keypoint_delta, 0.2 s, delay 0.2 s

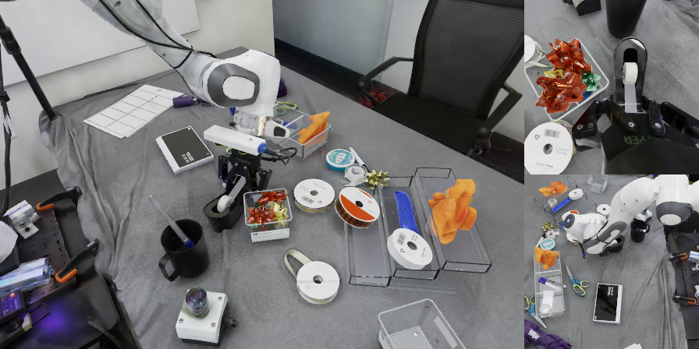R -101 600 591, -25 88 -41, -85 0 52, 59. Camera 624, -5 66 75, 100 7 0

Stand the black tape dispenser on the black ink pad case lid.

R499497500504500498497501504
